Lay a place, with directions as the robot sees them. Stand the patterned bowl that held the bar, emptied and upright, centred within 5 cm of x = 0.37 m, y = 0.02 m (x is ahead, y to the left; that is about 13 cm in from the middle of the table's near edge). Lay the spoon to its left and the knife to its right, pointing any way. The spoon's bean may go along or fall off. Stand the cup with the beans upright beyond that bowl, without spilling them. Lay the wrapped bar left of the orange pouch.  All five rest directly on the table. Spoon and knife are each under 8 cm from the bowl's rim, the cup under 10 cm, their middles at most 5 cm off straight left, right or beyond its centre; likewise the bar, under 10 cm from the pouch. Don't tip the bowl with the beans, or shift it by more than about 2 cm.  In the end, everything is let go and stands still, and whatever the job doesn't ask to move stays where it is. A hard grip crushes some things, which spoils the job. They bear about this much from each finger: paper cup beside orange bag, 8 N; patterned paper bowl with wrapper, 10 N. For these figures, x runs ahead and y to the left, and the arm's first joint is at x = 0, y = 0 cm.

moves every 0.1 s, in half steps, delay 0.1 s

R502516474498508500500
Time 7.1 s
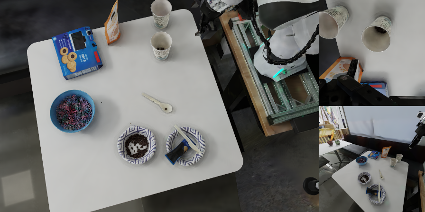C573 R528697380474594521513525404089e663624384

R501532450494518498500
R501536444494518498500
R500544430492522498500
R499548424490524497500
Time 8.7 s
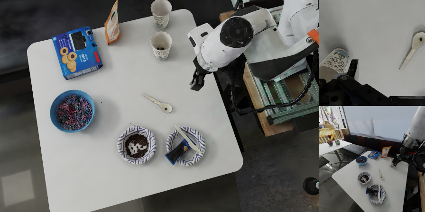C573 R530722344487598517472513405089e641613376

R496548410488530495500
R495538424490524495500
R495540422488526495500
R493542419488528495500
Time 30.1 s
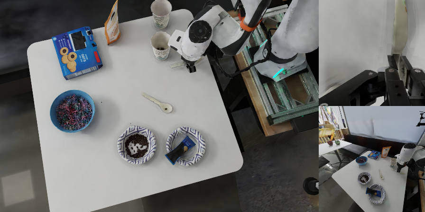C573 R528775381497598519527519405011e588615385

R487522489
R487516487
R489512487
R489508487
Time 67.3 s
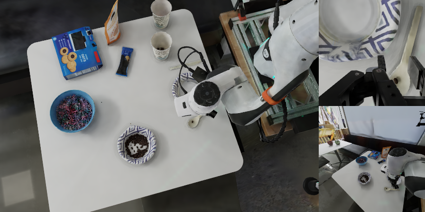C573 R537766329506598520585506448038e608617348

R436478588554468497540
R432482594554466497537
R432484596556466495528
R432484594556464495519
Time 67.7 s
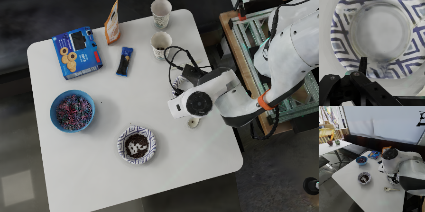C573 R531763341505591542593511466079e609622340

R432484594557464493509
R432482592556464495500
R432482590556466495500e510582402
R430480588556466495500
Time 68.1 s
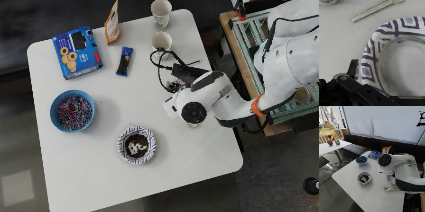C573 R524763354499580560598512486089e609628330

R430478588556466495500
R428478588556466495500
R431478582552466495500
R440480560542474499500
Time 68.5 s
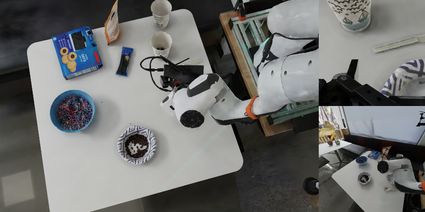C573 R518762366492565575600507504089e610636321

R443482551536476500500
R445482541532478502500
R448482537530480502500
R454484533526482502500
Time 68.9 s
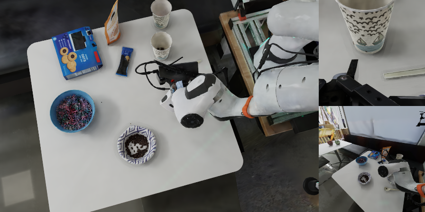C573 R513761373486556582599503515089e609643316

R458486525522486503500
R463486520520488503500
R465486518518488505500
R465484518518488505500
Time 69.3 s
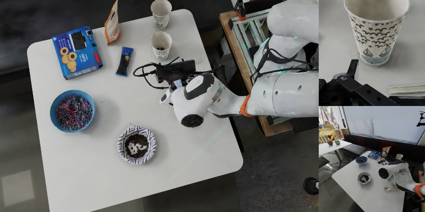C573 R511761377483551584598501520089e609647313

R465486518518488505500
R467486520518488503500
R471486516516492505500
R475488511512494505500
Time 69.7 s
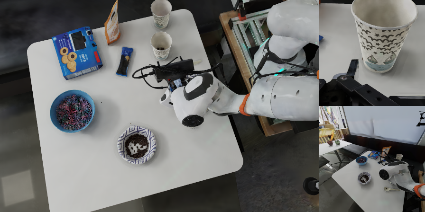C573 R509761379479546586597498524089e609649312

R478488505510496507500
R478488501508496506500
R478488501508496506500
R478486501508496506500
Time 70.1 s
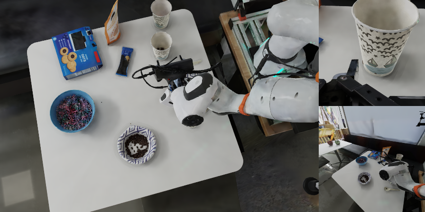C573 R509761380479546587597498525089e609651311

R480488501506496506500
R482490499506498506500
R488492499504500506500
R492492500
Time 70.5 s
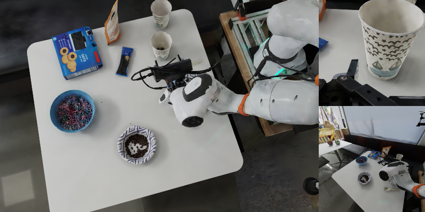C573 R507760380477543587596498527089e609652310

R498494502
R502496502
R504498500
R504498500
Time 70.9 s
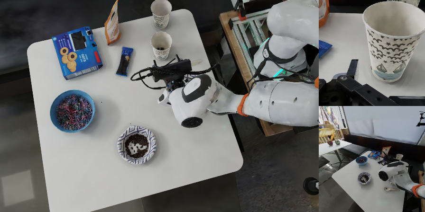C573 R505759380476542588596500527089e609654309

R506500500
R506500500
R506500498
R506500500
R506500498
R504500498
R504500498
R504500498
R497514516
R492528534
R487536551
R482542561
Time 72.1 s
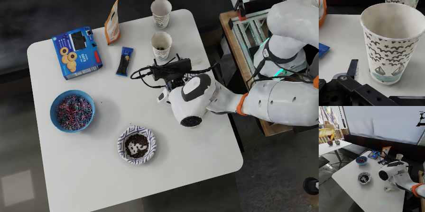C573 R506760383477542588597500525089e607654309

R481536553
R481530547
R482524539
R482520535
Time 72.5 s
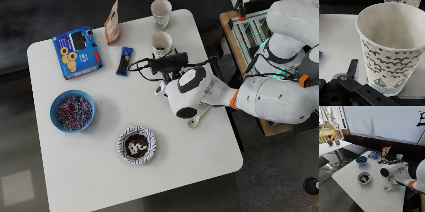C573 R504763390479543588597499524089e602656309

R486518529
R486516525
R487516523
R486516525
